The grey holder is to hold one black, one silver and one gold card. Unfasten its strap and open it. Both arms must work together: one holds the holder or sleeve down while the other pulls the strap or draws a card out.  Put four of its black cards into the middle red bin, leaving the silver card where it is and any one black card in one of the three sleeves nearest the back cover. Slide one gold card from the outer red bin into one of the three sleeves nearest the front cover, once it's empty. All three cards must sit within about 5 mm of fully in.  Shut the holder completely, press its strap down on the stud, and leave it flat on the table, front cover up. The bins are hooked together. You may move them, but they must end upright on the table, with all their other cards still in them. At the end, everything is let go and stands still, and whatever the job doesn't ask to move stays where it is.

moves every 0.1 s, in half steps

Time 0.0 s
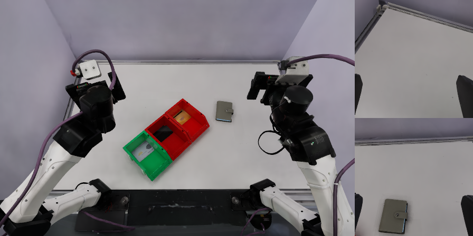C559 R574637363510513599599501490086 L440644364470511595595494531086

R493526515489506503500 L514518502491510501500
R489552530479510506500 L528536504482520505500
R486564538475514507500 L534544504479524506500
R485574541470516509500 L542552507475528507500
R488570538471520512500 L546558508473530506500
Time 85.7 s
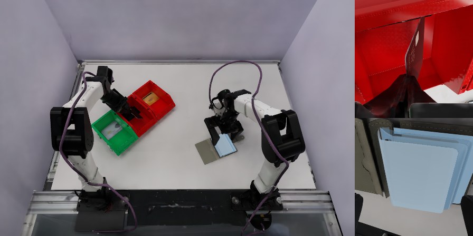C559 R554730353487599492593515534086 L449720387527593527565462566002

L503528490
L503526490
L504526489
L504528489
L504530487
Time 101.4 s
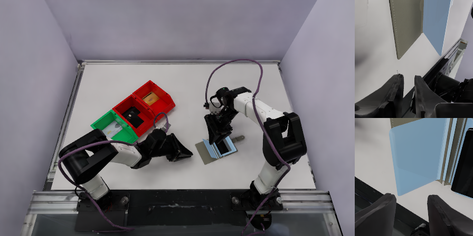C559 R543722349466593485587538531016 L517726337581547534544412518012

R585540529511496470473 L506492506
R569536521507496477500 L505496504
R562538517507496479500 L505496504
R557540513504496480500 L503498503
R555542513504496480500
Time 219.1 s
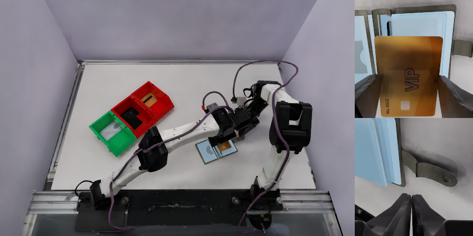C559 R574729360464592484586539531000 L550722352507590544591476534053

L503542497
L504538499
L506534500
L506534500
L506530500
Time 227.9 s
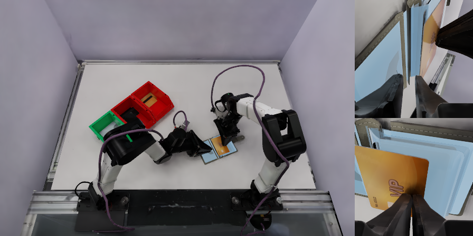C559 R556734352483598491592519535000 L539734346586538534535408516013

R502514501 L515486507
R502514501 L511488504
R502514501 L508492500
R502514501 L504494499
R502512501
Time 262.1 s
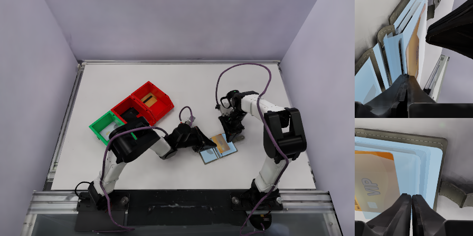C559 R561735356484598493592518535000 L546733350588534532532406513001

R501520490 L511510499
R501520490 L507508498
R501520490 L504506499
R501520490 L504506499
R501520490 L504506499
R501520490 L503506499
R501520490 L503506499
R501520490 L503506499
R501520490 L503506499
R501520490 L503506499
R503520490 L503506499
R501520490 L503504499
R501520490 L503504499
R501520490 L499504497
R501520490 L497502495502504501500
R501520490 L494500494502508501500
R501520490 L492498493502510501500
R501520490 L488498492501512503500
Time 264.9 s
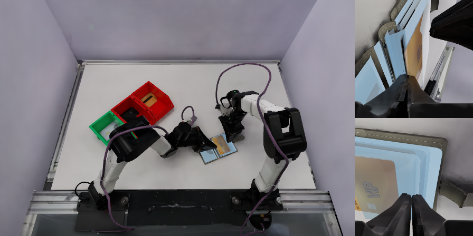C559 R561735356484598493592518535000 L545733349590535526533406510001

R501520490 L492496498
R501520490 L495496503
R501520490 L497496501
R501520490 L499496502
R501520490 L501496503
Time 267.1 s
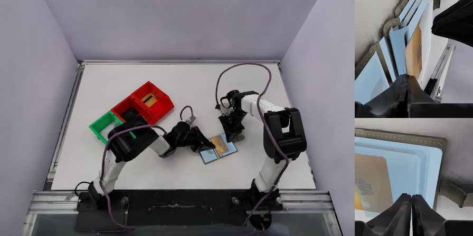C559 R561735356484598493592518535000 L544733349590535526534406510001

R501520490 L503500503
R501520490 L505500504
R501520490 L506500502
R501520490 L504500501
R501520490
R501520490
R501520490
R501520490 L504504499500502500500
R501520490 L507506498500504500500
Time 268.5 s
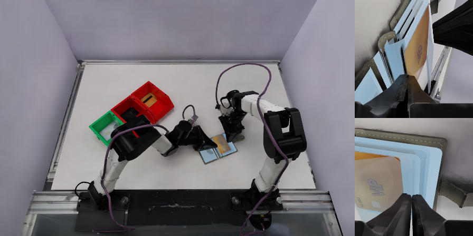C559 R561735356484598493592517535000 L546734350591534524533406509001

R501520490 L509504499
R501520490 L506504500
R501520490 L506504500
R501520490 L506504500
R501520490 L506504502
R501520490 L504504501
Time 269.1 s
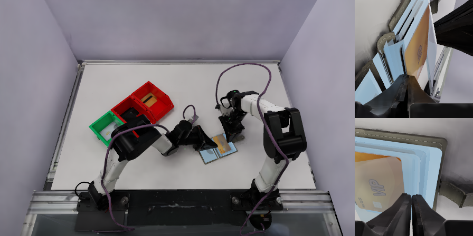C559 R561735356484598493592517535000 L547734350591534524533406509001

R501520490 L503504503
R501520490 L504502501
R501520490 L503504503
R501520490 L503502503
R501520490 L503502503
R501520490 L503504503
R501520490 L502504501
R501520490 L501506498
R499520489 L501508496501500504500
R499520489 L500510494
R501520490 L499510496
R501520490 L499510496
R501520490 L499510496
R501520490 L499510496
R501520490 L499510496
R501520490 L499510496
R499520489 L499510496
R501520490 L499510496
R501520490 L499510496
R501520490 L499510496
R501520490 L499510496
R501520490 L499510496
R501520490 L499510496
R501520490 L495506494
R499520489 L493500496
R499520489 L492496493501498503500
R501520490 L487492494
R501520490 L487492494
R501520490 L488494492
R501520490 L488494492
R501520490 L488494492
R501520490 L488494492
R501520490 L487494494
R501520490 L487494494
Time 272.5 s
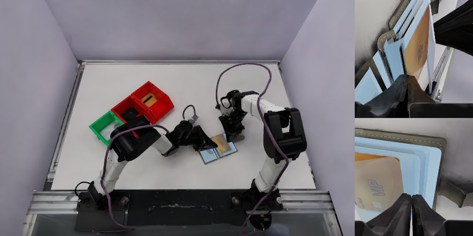C559 R562735356484598493592517535000 L546733350590535525534406509001

R499520489 L489494495
R499520489 L493496496
R499520489 L497496497
R501520490 L499496497
R501520490 L499496497
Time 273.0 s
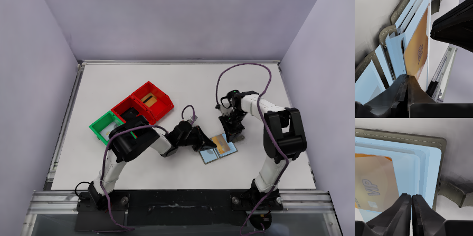C559 R562735356484598493592517535000 L546733350590536526535407509001

R501520490 L499498496
R501520490 L502496494
R501520490 L502498494
R501520490 L501496496
R501520490 L501496496
R501520490 L501496498
R501520490
R501520490
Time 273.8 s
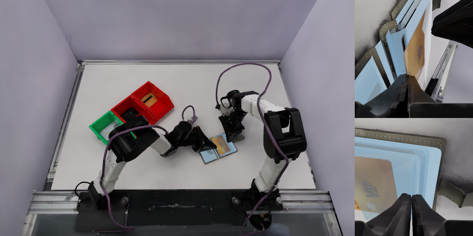C559 R562735356484598493592517535000 L545733349590536524535407509001

R501520490
R499520489 L502496501
R499520489
R499520489 L501498503
R501520490 L501500504499502502500
R501520490 L501502504
R501520490 L501504504497504503500
R501520490 L500504508498504506500
R501520490 L501506509498504506500
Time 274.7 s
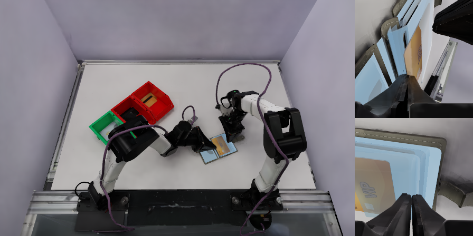C559 R562735356484598493592517535000 L545733348590537522535407510001

R501520490 L503506509498502506500
R501520490 L503506509
R501520490 L503506509
R501520490 L503506509
R501520490 L503506509
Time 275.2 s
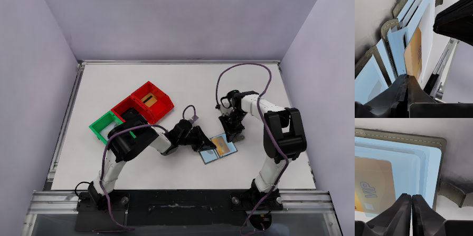C559 R562735356484598493592517535000 L545733349590538521537408510001

R499520489 L503506509
R499520489 L502506507
R501520490 L500506506
R501520490 L498506506
R501520490 L498506506
R501520490 L498506506
R501520490 L499504504
R501520490 L499504504
R501520490 L499504504
R501520490 L499504504
R501520490 L499504502
R499520489 L499504502
R499520489 L499504502
R501520490 L499504502
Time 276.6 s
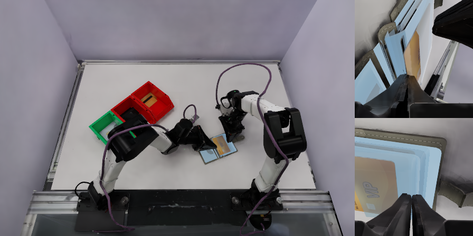C559 R562735356484598493592517535000 L546733349590538521537408510001

R501520490 L499504502
R501520490
R501520490
R501520490
R501520490 L501502503
R499520489 L505502506
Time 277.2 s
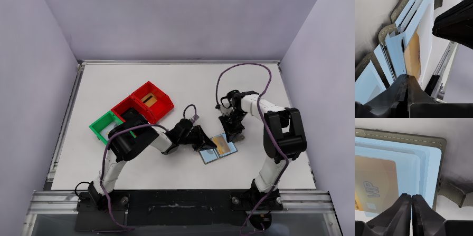C559 R562735356484598493592517535000 L546733349590538521537408510002

R501520490 L509502505
R501520490 L511502505
R501520490 L508500502
R499520489 L504500499
R501520490
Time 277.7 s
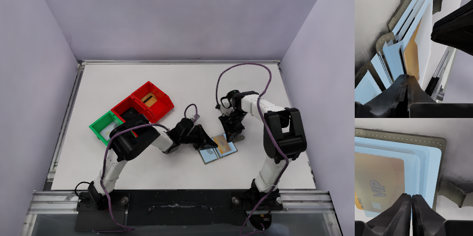C559 R562735356484598493592517535000 L547734350590538521537407509002

R501520490
R501520490
R501520490
R501520490
R501520490
R499520489
R499520489
R501520490
R501520490
R501520490
R501520490 L499500502499498502514
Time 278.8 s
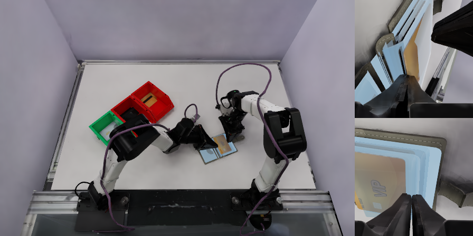C559 R562735356484598493592517535000 L547734350590538521537408510002

R501520490 L499500502499500502513
R501520490 L499498502500500500511
R501520490 L503492499
R501520490 L504492495
R501520490 L504492495
R499520489 L503492497
R499520489 L501492496
R501520490 L503492497
R501520490 L503492497
R501520490 L498490493
R501520490 L492486491
R501520490 L485482489
R501520490 L478478485
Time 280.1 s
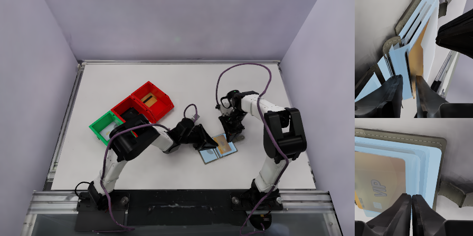C559 R561735356484598493592517535000 L546735350589540522539409511014

R501520490 L467472479499498502500
R501520490 L463466478499496504500
R501506490 L461458477496486513500
R501492490 L461456477493478523500
R501478490 L459466477490476532495
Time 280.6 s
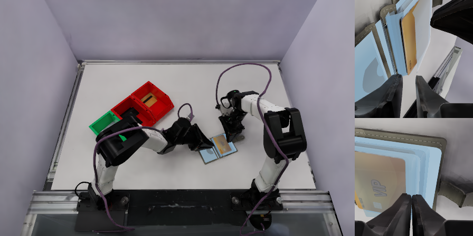C559 R561735356484598493592517535000 L541728348584546527544411514014

R500466492 L456482472486478540495
R476458484497500497540 L450510472479484548494
R457454478499500496540 L448524478476488549495
R452454485503500497540 L462518488480492538495
R457468491505504497540 L472516489485496527500
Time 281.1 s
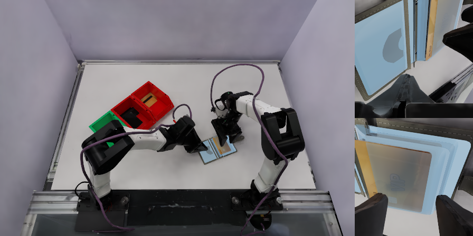C559 R557734352487598489591516537049 L534729344568568527563427526000

R471482497506508500540 L478518489490498520500
R480484502506508502531 L488522492494498513500
R486484504506506502509 L499520497
R491482503506504502500 L504518501
R493482502506504502500 L506520500
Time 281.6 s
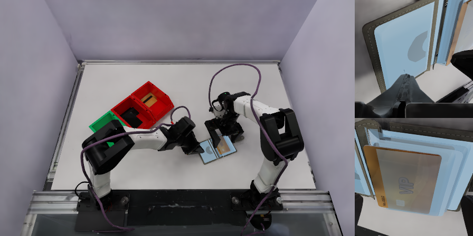C559 R555733352487599490592516535085 L531732343562574525569433529000

R493482502506504502500 L507524498
R493482502506504502500 L507520498
R493484502 L507520498
R496486501 L505524497
R498492499 L503526497
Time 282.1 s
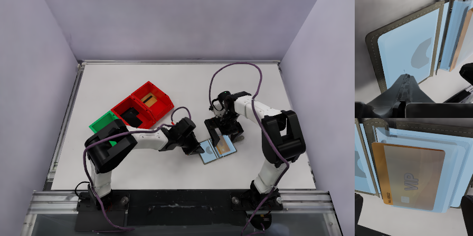C559 R554731352486599493593516534086 L532734344562574526568433529000

L500524494
L498520493
L499518491
L497518491
L497518491
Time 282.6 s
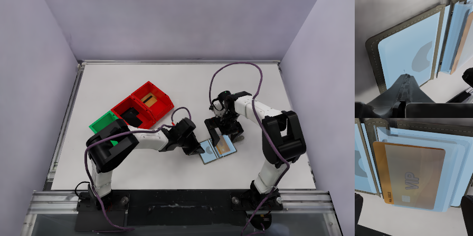C559 R554731352486599493593516534086 L532735344563574526568432529000

L497518491
L499510496
L499508496
L495508494
L495508494
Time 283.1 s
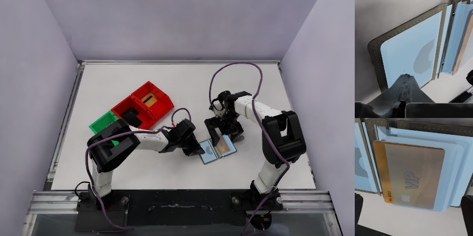C559 R554731352486599493593516534086 L532736344563573526567431528000

L495508496
L495508496
L495508496
L495508496
L495506496
L495506496
L495506496
R494502498 L495508496
R490506497 L495506496
R485506495 L495506496
R483508495 L495506496
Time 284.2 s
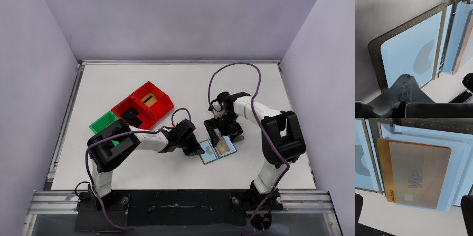C559 R553731351486599492592516535086 L532736344564573526567431528000

R486512498 L495506496
R491516503 L495506496
R494520506 L495506496
R494522513 L495506496
R494520513 L495506496
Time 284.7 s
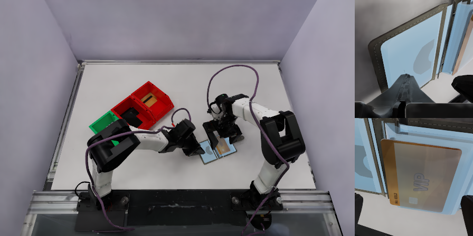C559 R552733350487599491592516535086 L532736344563573526567431528000

R494516513 L497506497
R494512513 L497506497
R495512511 L495506496
R495512511 L497506497
R495510509 L497504497
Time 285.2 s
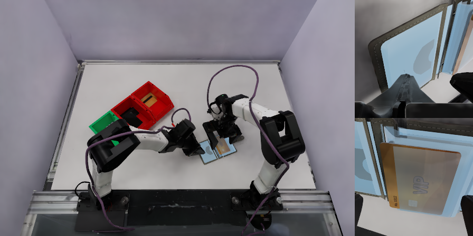C559 R552734350487599491593515535086 L532736344563573526567431528000

R495510509 L496504499
R496510507 L498504499
R496508507
R496508507 L498504499
R496508507
R496508507
R496508507
R496508507
R496508507
R496508507
R492506506
R486504504
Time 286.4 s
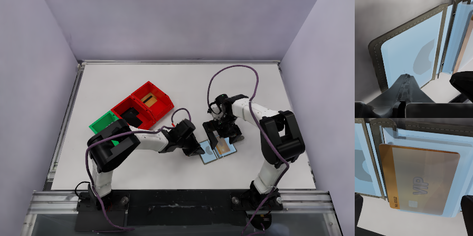C559 R552734350487599492593515534086 L532736344563573526567431528000

R483502501
R479498500
R481490500496498511500
R481480500493500523500
R480470502488500532500
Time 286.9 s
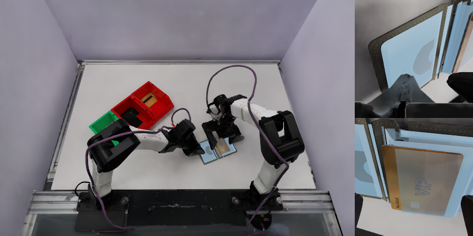C559 R552734350487599492593515533086 L532736344563573526567431528000

R479462502486498540500
R477452501486496546500
R475446499486494546500
R470436497486494550500
R464432493486494552500
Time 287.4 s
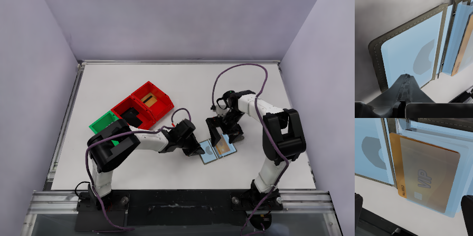C559 R552730350472595485590532530086 L532736344563573526567431528000

R455434488487494548500
R446436485488494546500
R444446485491494537500
R442452484492496531500
R438458483495498530500
